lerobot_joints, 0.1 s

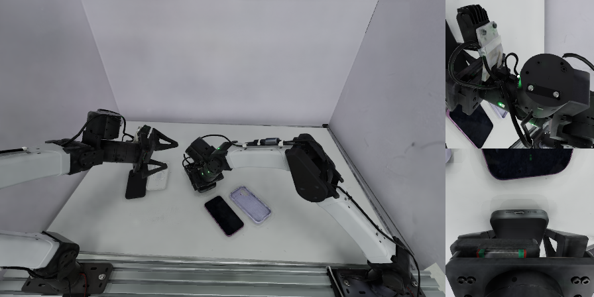R joints 58 145 118 -35 12 24, 347 85 27, 42 28 -86, -52 85 3, 75. L joints -23 67 40 -5 38 -57, 272 175 219, 38 -82 -42, -1 -46 89, 99. Camera -198 11 652, 76 0 -65, 1 -100 2
{"right_j1.pos": 57.8, "right_j2.pos": 145.3, "right_j3.pos": 118.2, "right_j4.pos": -34.7, "right_j5.pos": 12.0, "right_j6.pos": 23.8, "right_grip.pos": 76, "left_j1.pos": -22.7, "left_j2.pos": 66.8, "left_j3.pos": 39.9, "left_j4.pos": -5.4, "left_j5.pos": 38.1, "left_j6.pos": -57.2, "left_grip.pos": 100}

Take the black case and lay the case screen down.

{"right_j1.pos": 57.9, "right_j2.pos": 145.3, "right_j3.pos": 118.2, "right_j4.pos": -37.0, "right_j5.pos": 13.1, "right_j6.pos": 24.0, "right_grip.pos": 51, "left_j1.pos": -22.7, "left_j2.pos": 66.8, "left_j3.pos": 39.9, "left_j4.pos": -5.4, "left_j5.pos": 38.1, "left_j6.pos": -57.2, "left_grip.pos": 100}
